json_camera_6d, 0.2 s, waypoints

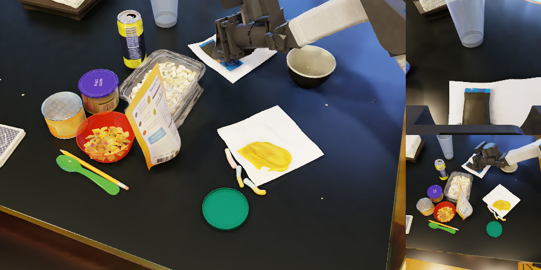R 47 -205 1084, -61 -15 78, 75 -41 52, 38. Camera 712, 0 -65 -76
{"arm": {"position": [0.047, -0.205, 1.084], "rotation": [-0.238, -0.902, -0.359, 0.753, -0.405, 0.519], "gripper": 0.038}}

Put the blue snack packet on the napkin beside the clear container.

{"arm": {"position": [0.037, -0.196, 1.077], "rotation": [-0.250, -0.898, -0.362, 0.737, -0.419, 0.530], "gripper": 0.032}}
